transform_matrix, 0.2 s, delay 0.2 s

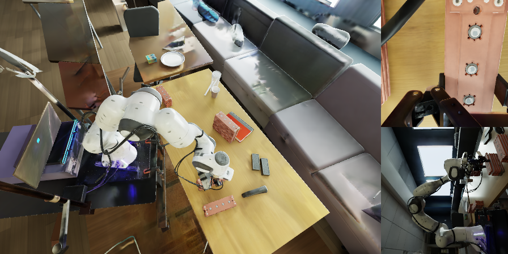R 555 -199 96, -1 0 -100, -26 97 1, 61. Camera 379 -481 1173, 6 53 -84, 100 -10 1
matrix: -0.967 -0.255 -0.008 0.555 -0.255 0.967 0.004 -0.199 0.007 0.006 -1.000 0.096; gripper: 0.061

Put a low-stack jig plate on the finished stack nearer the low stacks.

matrix: -0.967 -0.254 -0.008 0.553 -0.254 0.967 0.001 -0.199 0.008 0.003 -1.000 0.091; gripper: 0.020
